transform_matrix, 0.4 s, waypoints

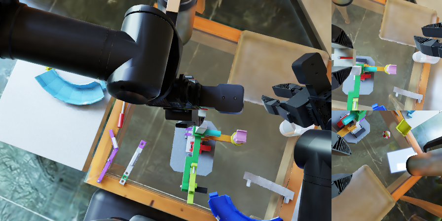R 438 -163 245, 23 47 -85, 83 -56 -9, 30. L 343 -5 283, 14 -30 -94, -98 -20 -8, 30. Camera 172 16 1086, 18 6 -98, 31 -95 0
right matrix: 0.518 0.825 0.227 0.438 0.682 -0.558 0.473 -0.163 0.517 -0.090 -0.852 0.245; gripper: 0.030
left matrix: 0.163 -0.977 0.138 0.343 -0.932 -0.198 -0.304 -0.005 0.325 -0.079 -0.942 0.283; gripper: 0.030

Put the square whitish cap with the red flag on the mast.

right gripper: 0.031
left matrix: 0.151 -0.985 0.080 0.329 -0.951 -0.167 -0.261 -0.017 0.271 -0.037 -0.962 0.286; gripper: 0.000
